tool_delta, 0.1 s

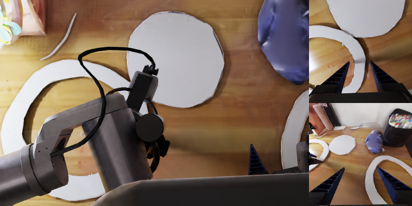R 219 769 123, -17 57 80, 97 -1 22, 103. L -34 861 152, 9 97 25, 95 0 -32, 67. Camera 876, 0 97 24, 100 0 0

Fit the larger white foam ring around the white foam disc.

L498500504500500500499
